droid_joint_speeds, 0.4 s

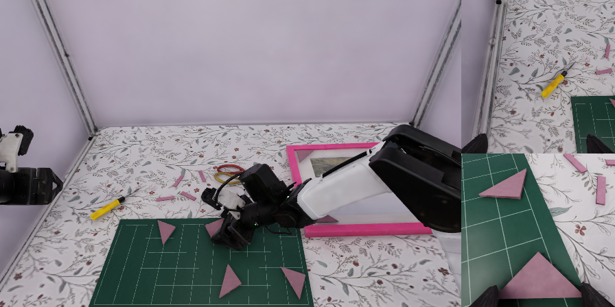R joints 51 123 68 12 -16 -13, 299 40 19, 24 72 -65, 95 -32 -1, 70. L joints 2 54 50 -43 4 3, 279 397 206, 69 -5 -72, -6 -100 1, 84. Camera -161 -6 635, 77 2 -64, -2 -100 -5

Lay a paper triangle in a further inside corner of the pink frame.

[-0.26, -0.12, 0.10, -0.09, 0.19, 0.18, 0.31, 0.00, 0.00, 0.00, 0.00, 0.00, 0.00, 0.09]
